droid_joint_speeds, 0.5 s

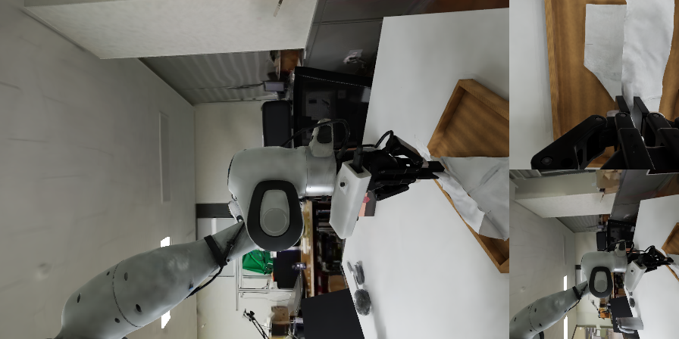R joints -28 32 -7 -124 11 153 -37, 448 -326 110, -1 0 -100, 12 99 0, 8. Camera 78 -586 382, 83 56 7, 4 6 -100

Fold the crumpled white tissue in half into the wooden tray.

[-0.08, 0.13, 0.03, 0.10, 0.00, 0.03, -0.05, 1.00]
